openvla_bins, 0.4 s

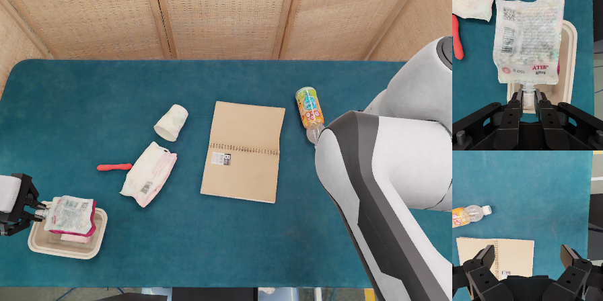R 238 27 606, -1 36 93, -8 93 -36, 85. L -442 145 729, 16 39 91, -7 92 -38, 14. Camera 868, 1 -36 -93

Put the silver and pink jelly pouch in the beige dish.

128 128 128 128 128 128 255 120 147 148 128 127 126 0
